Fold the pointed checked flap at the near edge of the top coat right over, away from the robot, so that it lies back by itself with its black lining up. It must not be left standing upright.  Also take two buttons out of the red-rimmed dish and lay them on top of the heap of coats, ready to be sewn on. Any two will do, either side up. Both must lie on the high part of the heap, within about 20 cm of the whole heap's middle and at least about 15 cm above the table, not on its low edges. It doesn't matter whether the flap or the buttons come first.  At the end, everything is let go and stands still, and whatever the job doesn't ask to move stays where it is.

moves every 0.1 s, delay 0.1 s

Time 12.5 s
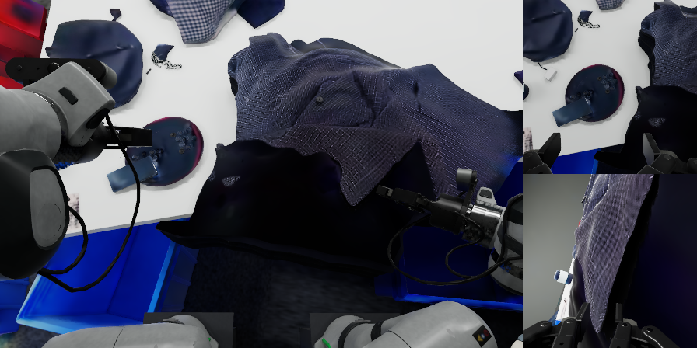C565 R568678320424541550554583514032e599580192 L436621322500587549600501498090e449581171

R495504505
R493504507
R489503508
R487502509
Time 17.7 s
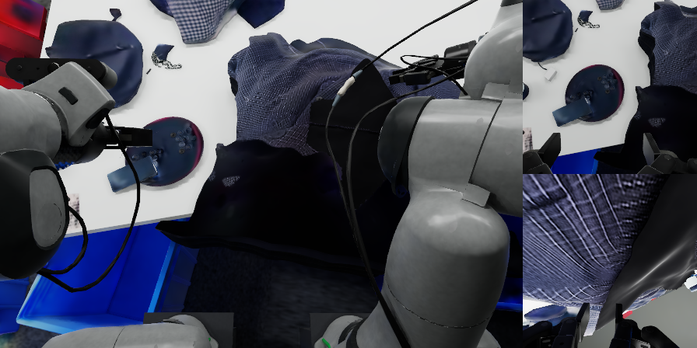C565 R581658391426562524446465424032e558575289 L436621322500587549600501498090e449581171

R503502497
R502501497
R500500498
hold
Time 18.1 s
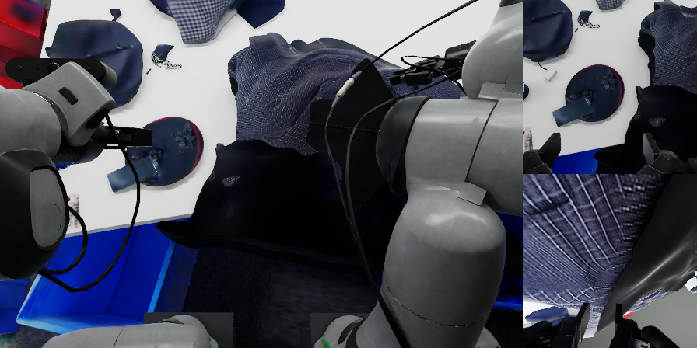C565 R582659390426563524445464424032e557575290 L436621322500587549600501498090e449581171

hold
hold
hold
hold
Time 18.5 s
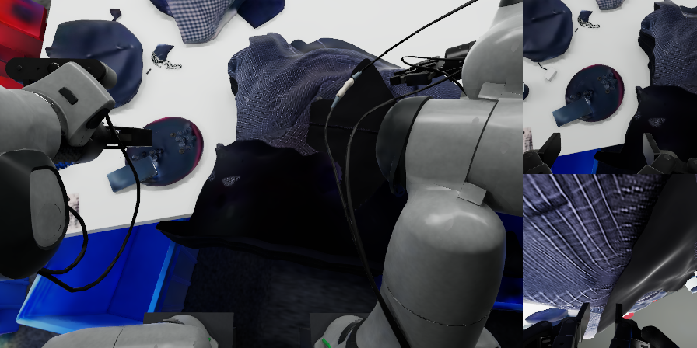C565 R582659390426563524445464425032e557575290 L436621322500587549600501498090e449581171

hold
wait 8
R509491496 L500514510497502501494
R518484493 L499528521494505501494
R533473486 L499547535490508502485
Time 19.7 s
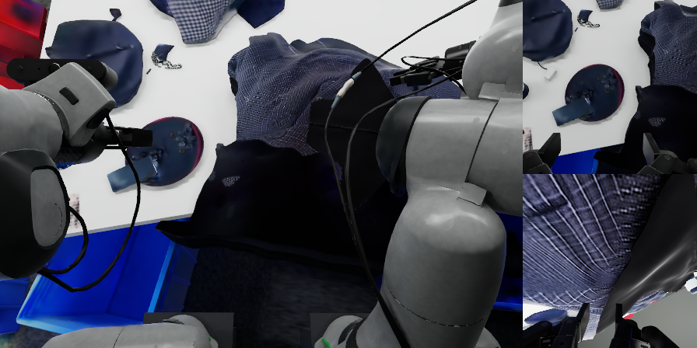C565 R583658389426563523445464425032e559575289 L436623323500588548600501498085e449578174

R544464480 L498561547486511503491
R553463470501500500518 L499569555483513503483
R557464463501500500518 L498572559482513504491
R556469458501500500533 L497570562482513504483
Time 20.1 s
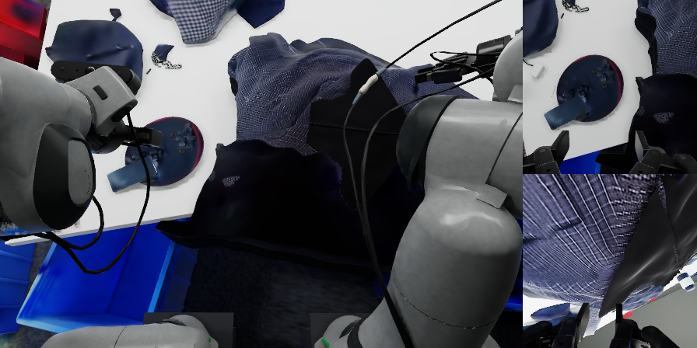C565 R597647381426563523445463425045e565574287 L436641333503593537599502487068e446565192

R555474455501499500521 L495568563482513505490
R552478456502498500531e527497487 L494568563483514505482
R550480457502498499519e528499489 L494567563483514505490
R543483464503498499524 L495567562484513504483
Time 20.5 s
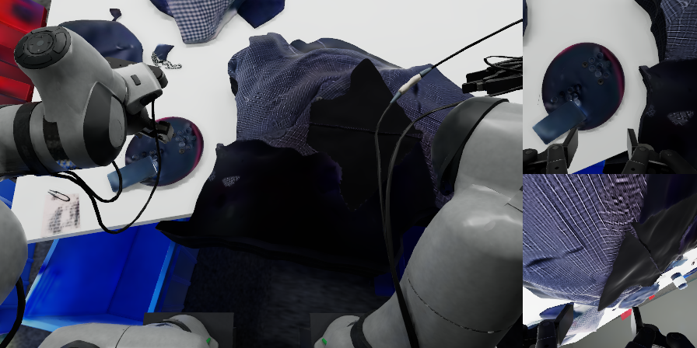C565 R615639367426563523444462427079e572573283 L435662348502598519596503474049e444554225

R536484471503497499511 L497567560485512503492
R520491484503497499509 L498567554487510503487
R509498494502497499500 L498568548489509502494
R500504501502496499500 L499566537492507501493
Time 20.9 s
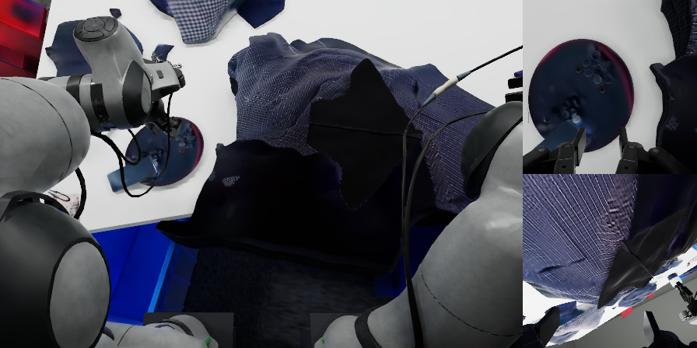C565 R625634359426563525443462427090e578572281 L434683362500600504593501463036e446556255

R497506504502496499500 L499564529495505500500
R498506503502496499500 L500561520497503500500
R500505502502497499500 L502559513
R501505501 L502551509
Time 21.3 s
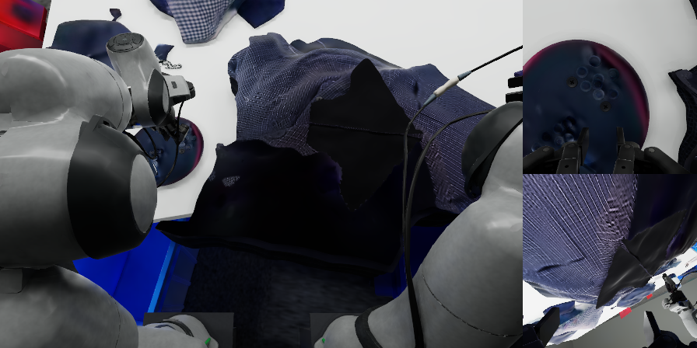C565 R623634359426563524445463425090e578572281 L433702367499600499592501460034e448564274

R502505501 L502545508
R502505501 L501528507
R502504501 L500513507
R502503501 L500502507
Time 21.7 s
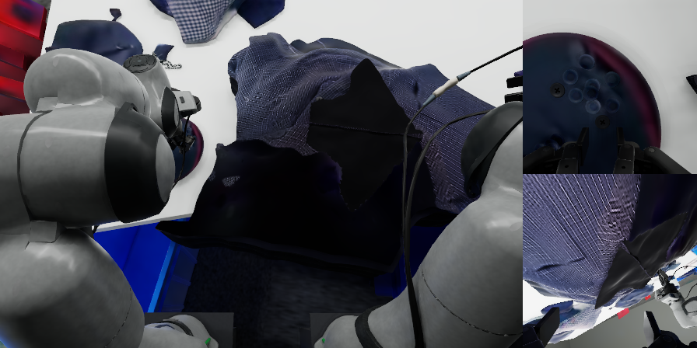C565 R623635359426563524446464424090e578573281 L433714367498600498591501459034e449569282

R502501501 L501497507
L501497505
R501498500 L502498504
R501498500 L501498502
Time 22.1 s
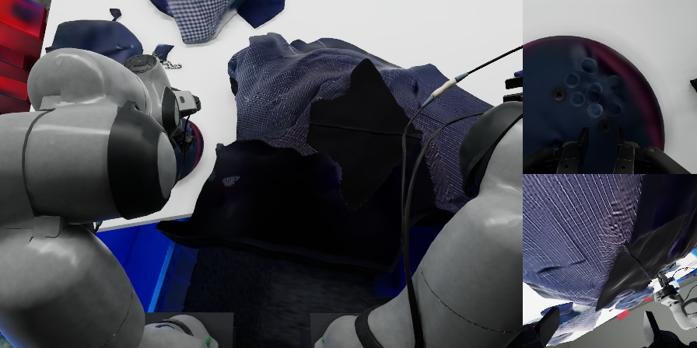C565 R624636360426563523446464424090e578573282 L433714369499600499591500459034e449569283

L501499501
hold
hold
hold
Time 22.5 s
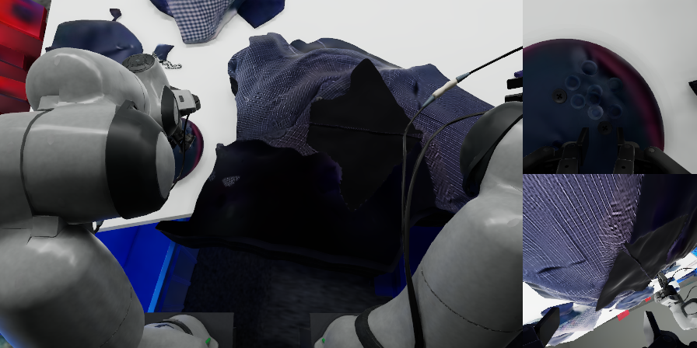C565 R624635359426563523446464424090e578573282 L434714369500600500591500459034e449569283

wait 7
L500504499
L500507499
L500508499
L500511499
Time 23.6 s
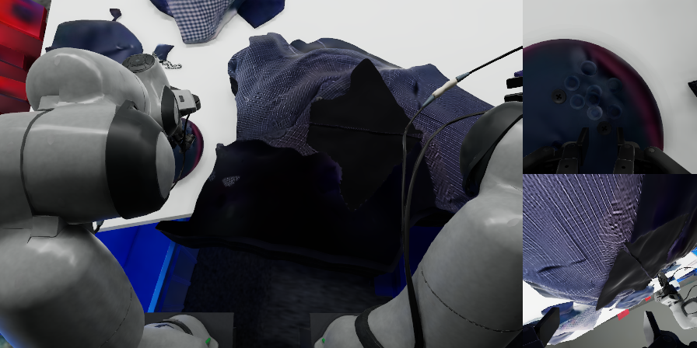C565 R624635360426563523446464424090e578573282 L434714369500600499591500459034e449569283

L500513499
L500513500
L499512501
L499510502
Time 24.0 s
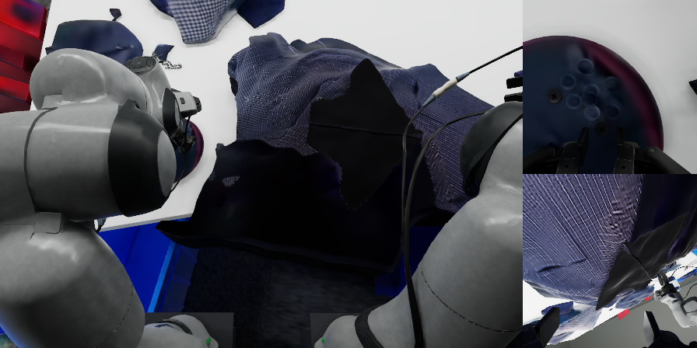C565 R624635360426563523446464424090e578573282 L434716368500600499591499459034e449570284

L499509502
L499508503
L499507503
L499507503
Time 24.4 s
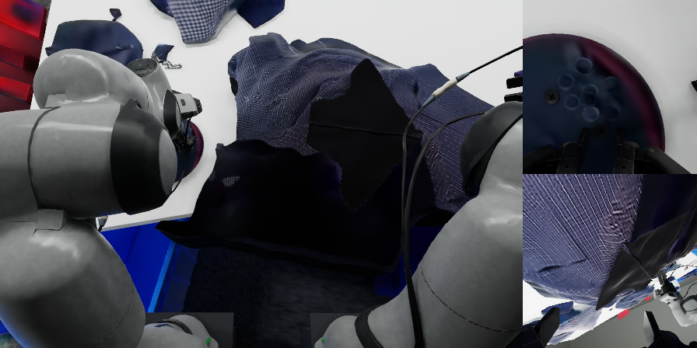C565 R624635360426563523446464424090e578573282 L434717368500600499591499459034e449571284

L499507503
L499508503
L498508503
L498507503
L498506503
L499506503
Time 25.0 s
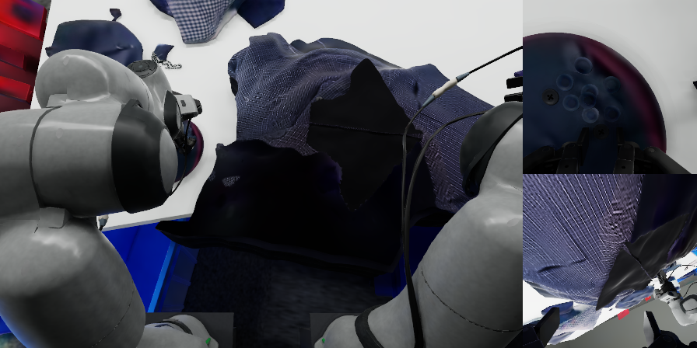C565 R624635360426563523446464424090e578573282 L434718368500600499591499459034e449571285

L499505503
L499505503
L499504502
L500502502
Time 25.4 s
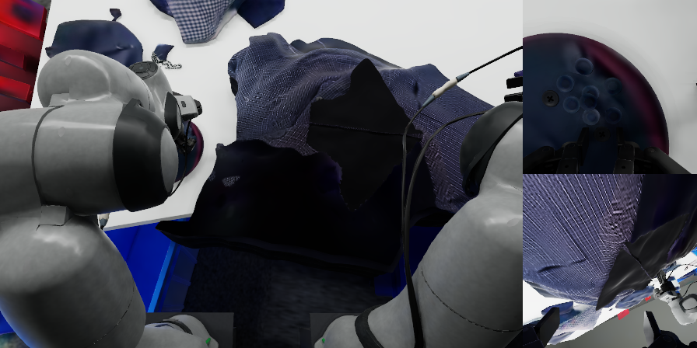C565 R624635360426563523446464424090e578573282 L434719369500600499591500459034e449571285

L500502501
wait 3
L500501500500500500493
L500501499500500500493
L500500499500500500488
L501501498500500500494
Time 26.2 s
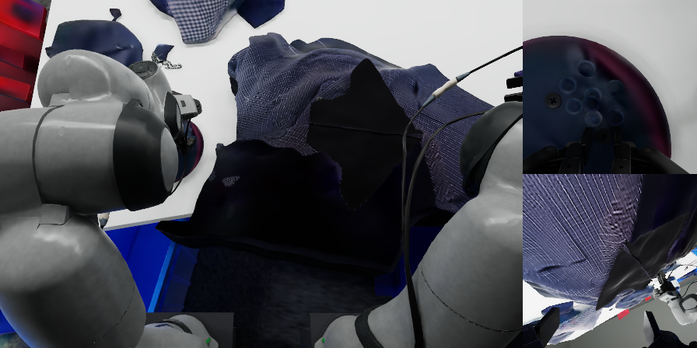C565 R624635360426563523446464424090e578573282 L433719369500600500591500459027e449572285

L501501498500500500490
L502501497499500500494
L502500497499500500489
L502500497499501500493
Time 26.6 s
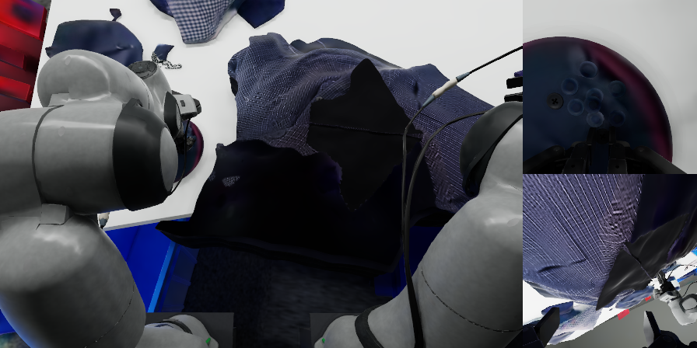C565 R624635360426563523445464424090e578573282 L433718370500600500591500459018e449572286

L502500497499501500493
L502500497499500500493
L502500497
L502500497
L502500497
L502500497
L502500497
L502500497
L502492497
L502483497
L505466496499500500490
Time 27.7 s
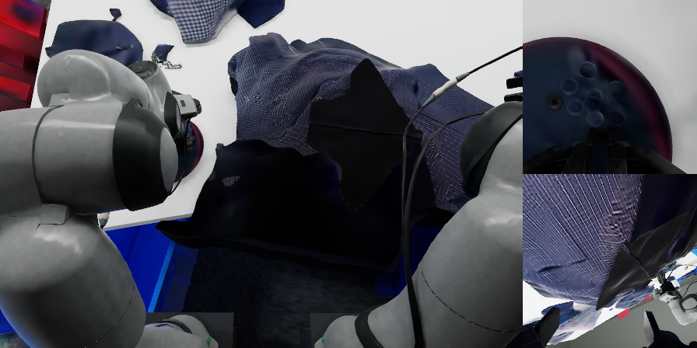C565 R624635360426563523445464424090e578573282 L433718370500600500591500459018e449571285

L508449496
L513424496
L515404494
L521393489502500502490
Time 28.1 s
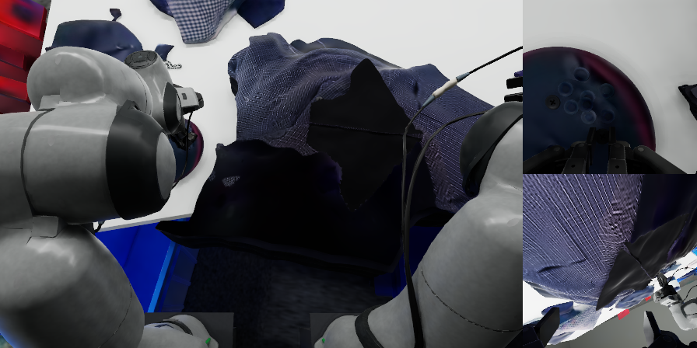C565 R624635360426563523445464424090e578573282 L438707370502600499591498458018e449567278

L526391484502501502490
L538401477503504502490
L548412472504506502490
L559428467505508503490
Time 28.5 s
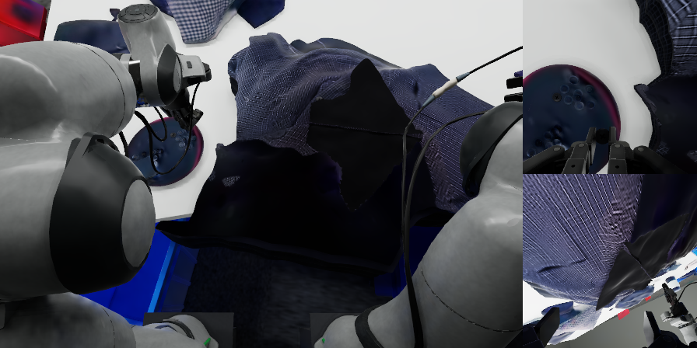C565 R624635360426563524445464424090e578573282 L450679369502600500588498453018e450558262

L565440463506510503490
L569449461507511503490
L569453462507511503490
L570459465507511504490
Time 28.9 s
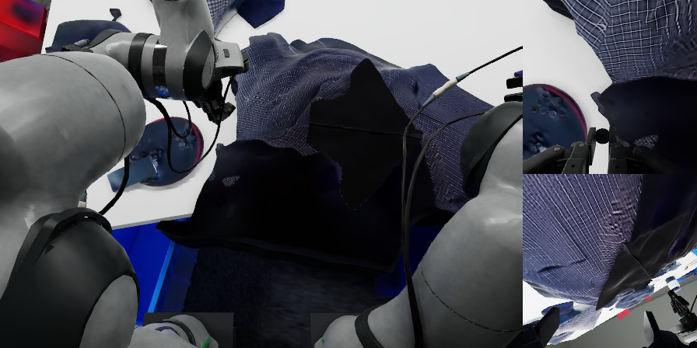C565 R624635360426563524445464424090e578573282 L475664361503600505581501442018e451554249

L571463469507511504490
L573470474507510504490
L574476478507509503490
L575483485507508503490
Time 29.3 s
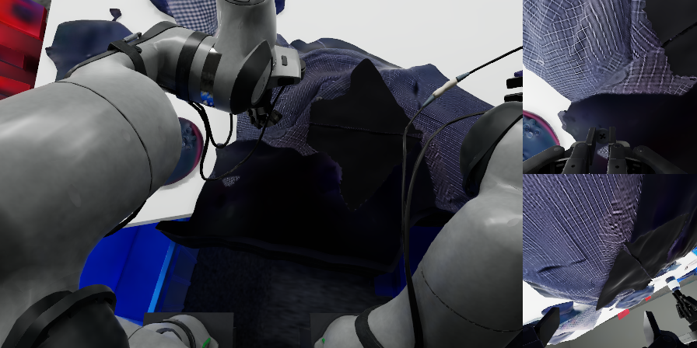C565 R624635360426563524445464424090e578573282 L502658353503600509573504431018e453553243

L577487493507507503490
L579493501507506503490
L583499507506506502490
L584505511506506502490
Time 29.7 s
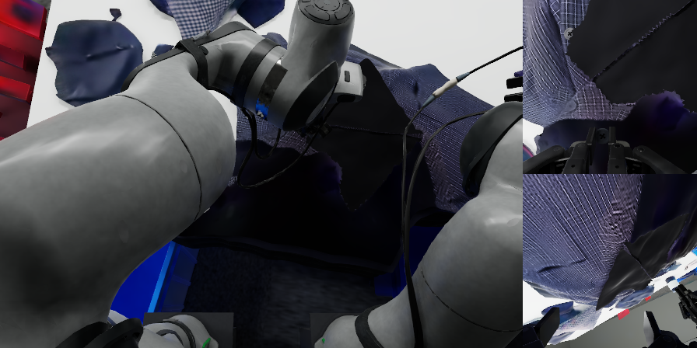C565 R624635360426563524445464424090e578573282 L528656347503599513565508425018e459554246

L583509513506506502490
L566519514505504502490
L549527514505502502490
L526529515504500501490
